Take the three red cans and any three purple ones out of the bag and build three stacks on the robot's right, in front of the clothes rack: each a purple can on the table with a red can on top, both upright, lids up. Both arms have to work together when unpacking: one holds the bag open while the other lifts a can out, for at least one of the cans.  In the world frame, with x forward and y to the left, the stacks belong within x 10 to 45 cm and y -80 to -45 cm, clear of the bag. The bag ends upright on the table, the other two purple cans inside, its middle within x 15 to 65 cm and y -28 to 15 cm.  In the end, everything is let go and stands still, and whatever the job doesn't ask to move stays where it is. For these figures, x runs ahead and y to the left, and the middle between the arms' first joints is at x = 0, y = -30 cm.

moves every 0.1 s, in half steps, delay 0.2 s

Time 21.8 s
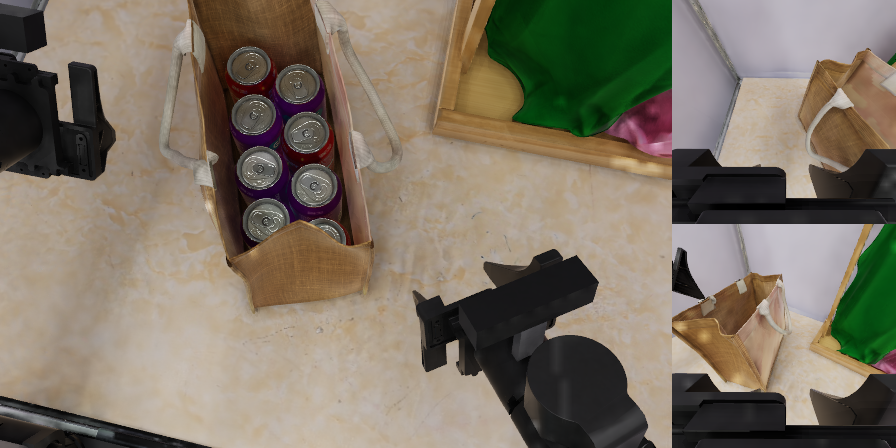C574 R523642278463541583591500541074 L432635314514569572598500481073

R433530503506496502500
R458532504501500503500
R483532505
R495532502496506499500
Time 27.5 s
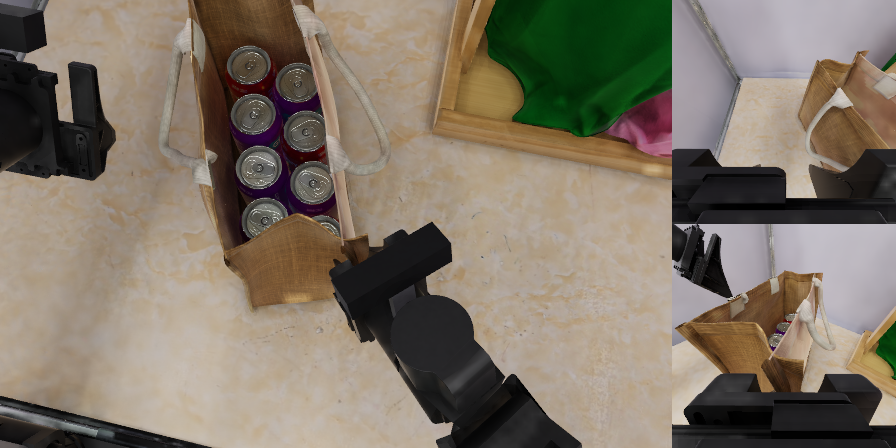C574 R500650285451539578585501552024 L432635314514568572598500481073

R527498455497506501490
R526498458497506501490
R528498459497508501490
R528498457497508501490
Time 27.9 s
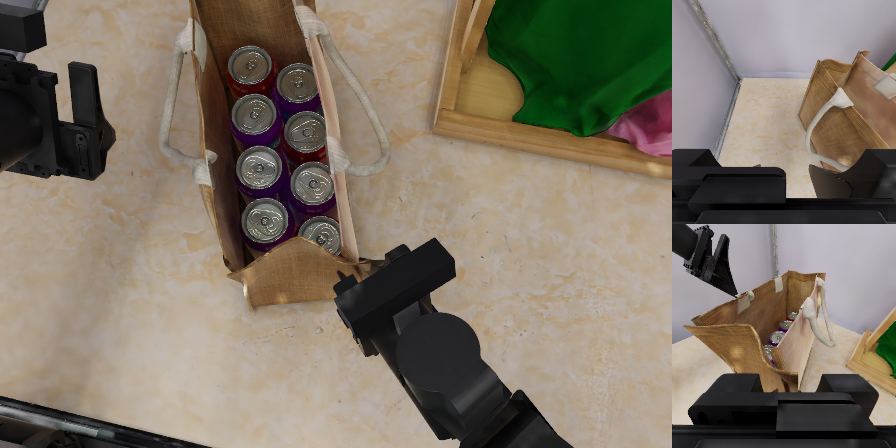C574 R501650282450539578584500554021 L432635314514568572598500481073

R530496458497508503490
R528498463497508503490
R526498469497508503490
R525498473499510504490
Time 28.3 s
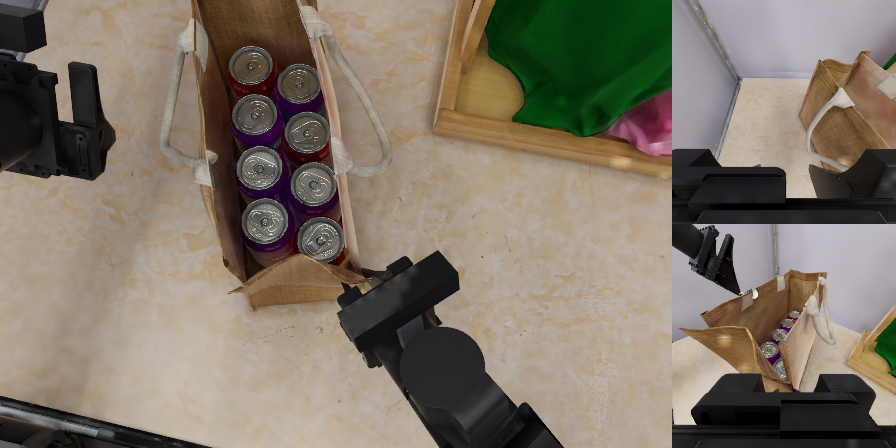C574 R502650279450539577584500554019 L432635314514568572598500481073

R525498473499510504490
R524498475499510504490
R524496475499510504490
R522496480499510504490
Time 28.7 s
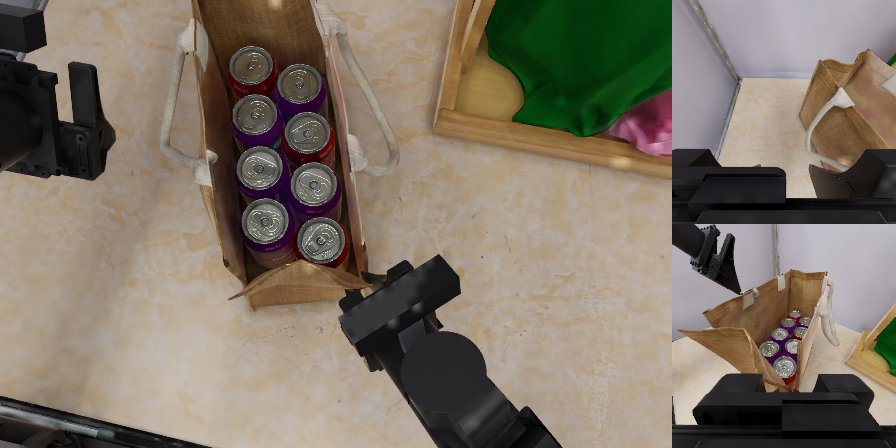C574 R502650279450539577584500554018 L432635314514568572598500481073

R517496487496508505490
R512496491496506505490
R507498492496504505490
R502498494499502504484
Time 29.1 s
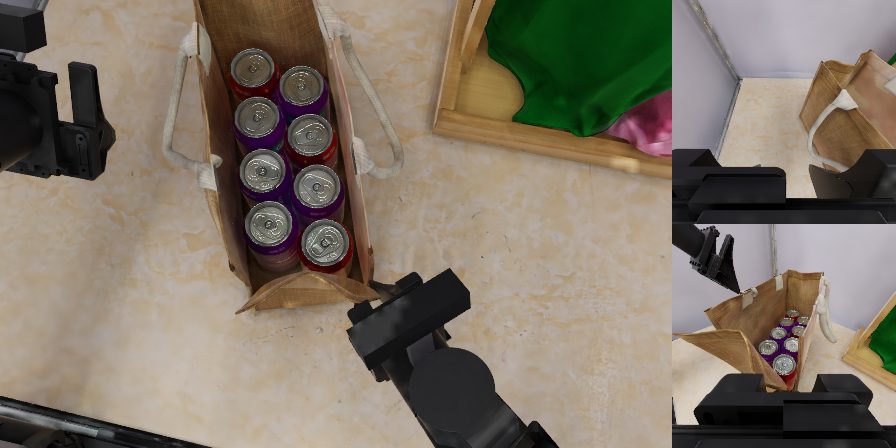C574 R504650277452539579585499552017 L432635314514568572598500481073

R497500497499498504486
R491504495497494501490
R484510492496488499495
R480512491496486499500
